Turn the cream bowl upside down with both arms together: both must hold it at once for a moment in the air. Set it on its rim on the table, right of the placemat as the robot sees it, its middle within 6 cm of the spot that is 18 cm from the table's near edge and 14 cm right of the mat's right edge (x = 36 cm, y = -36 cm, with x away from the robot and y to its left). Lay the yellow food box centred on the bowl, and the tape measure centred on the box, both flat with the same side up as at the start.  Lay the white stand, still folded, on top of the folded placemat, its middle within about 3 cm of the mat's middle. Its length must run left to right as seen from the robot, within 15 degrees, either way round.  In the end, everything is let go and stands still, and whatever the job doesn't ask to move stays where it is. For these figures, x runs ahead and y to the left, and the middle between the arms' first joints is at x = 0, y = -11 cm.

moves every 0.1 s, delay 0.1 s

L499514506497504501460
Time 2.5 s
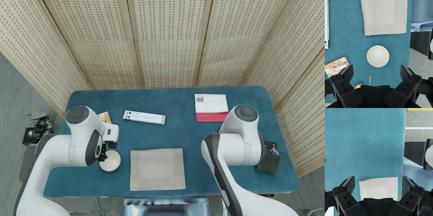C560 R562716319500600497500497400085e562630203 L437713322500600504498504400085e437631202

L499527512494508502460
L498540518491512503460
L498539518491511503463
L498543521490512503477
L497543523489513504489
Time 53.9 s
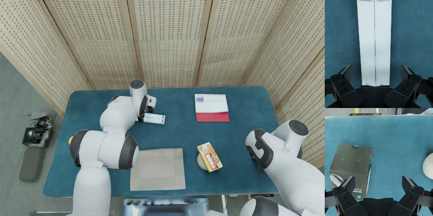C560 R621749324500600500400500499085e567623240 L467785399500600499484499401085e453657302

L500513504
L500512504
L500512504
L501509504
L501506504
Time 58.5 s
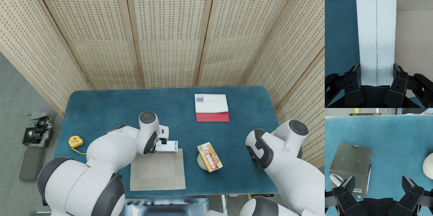C560 R621749324500600500400500499085e567623240 L486772343502600498496498400055e451629267

L505497454503497502490
L506500451503497502490
L505500457502497502490
L503508459502498502490
L502513465502498502490
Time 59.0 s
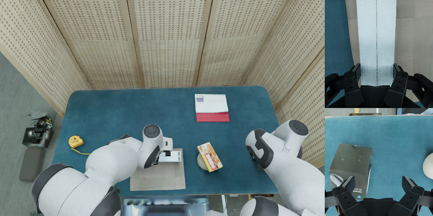C560 R621749324500600500400500499085e567623240 L490774329502600498498498400055e450627261

L501517468503498502490
L500518472502498502490
L500514480
L499515488
L499516494
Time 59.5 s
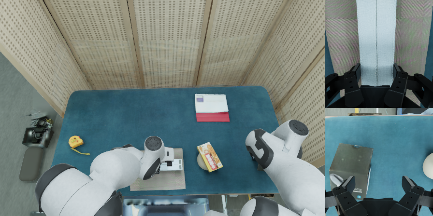C560 R621749324500600500400500499085e567623240 L491779319501600499500499400055e452627261

L499516496
L499516496
L499513496
L500511497
L501510497
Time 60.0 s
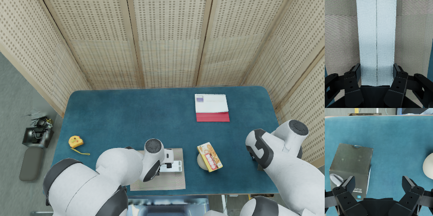C560 R621749324500600500400500499085e567623240 L490784318501600499500499400055e454629264

L501510498
L501511498
L501509498
L501508498
L501506498
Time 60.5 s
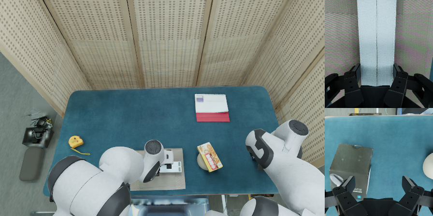C560 R621749324500600500400500499085e567623240 L490786318501600499501499400055e456630266

L501506498
L501506498
L501506498
L501505498
L500504499
L500504499
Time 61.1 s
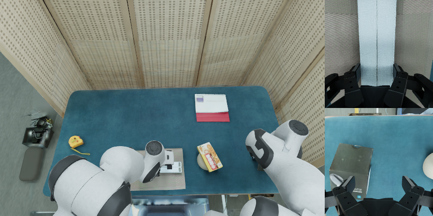C560 R621749324500600500400500499085e567623240 L491787318500600500501500400055e456630267

L500504499
L499504499
L499503499
L499503499
L499503499
L499503499
L499503499
L499503499
L499503499
L499503499500500500530
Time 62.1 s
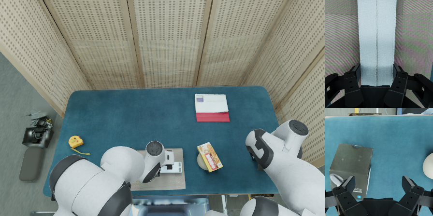C560 R621749324500600500400500499085e567623240 L491787318500600500501500400055e456631267

L499503499500500500530
L499502499500500500530
L499501499500500500523
L499485500500500500512
L500469502
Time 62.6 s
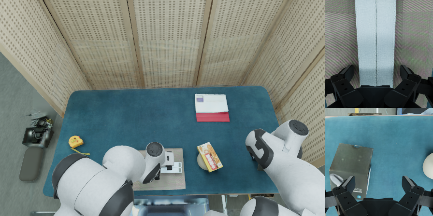C560 R621749324500600500400500499085e567623240 L491789317500600500501500400085e456630267

L489456505500499500500
L477446507500497500500
L464450510500496500500
L453458511500495499500
L445468508500496499500
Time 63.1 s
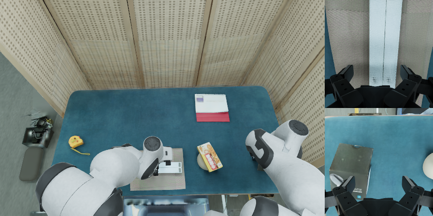C560 R621749324500600500400500499085e567623240 L486777322500600501506501400085e450627261

L452478503
L453483502499498500500
L454486502499497500500
L452486505499497500500
L460487503
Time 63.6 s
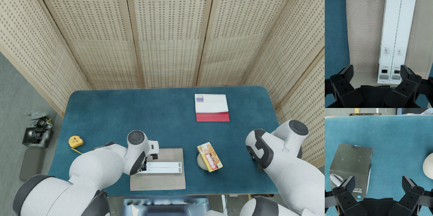C560 R621749324500600500400500499085e567623240 L471774326500600501512501401085e444625257

L458486503499498499500
L457486503499498499500
L453486504499497499500
L460486502
L460486503499498499500
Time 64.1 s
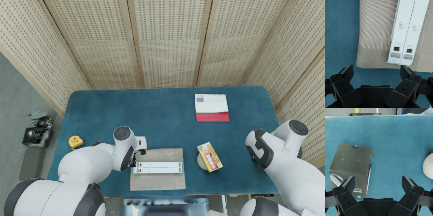C560 R621749324500600500400500499085e567623240 L455774331499600501518501402085e440625257

L459486505499498499500
L455486508499497499500
L463486507
L461487508499498499500
L460488509499498499500
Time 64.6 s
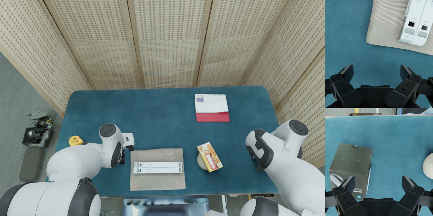C560 R621749324500600500400500499085e567623240 L441773334499600501524501403085e437625257

L456490510499497499500
L463491508
L462493509498498499500
L460495510498497499500
L456495512498496498500
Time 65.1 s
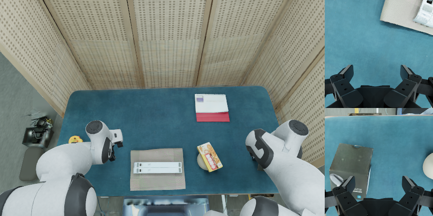C560 R621749324500600500400500499085e567623240 L426771338499600502529503404085e434625258

L464496510498497498500
L464496510498497498500
L464497511498497497500
L460496513498496497500
L467496511498497496500
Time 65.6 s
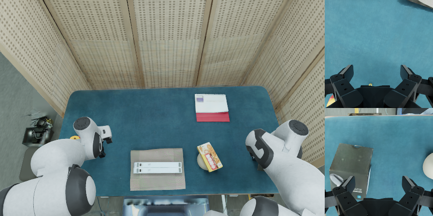C560 R621749324500600500400500499085e567623240 L411770342497600502535503406085e433626262

L465496511498496496500
L464496512498496496500
L461496514498495496500
L468496512499497496500
L467497512499497496500
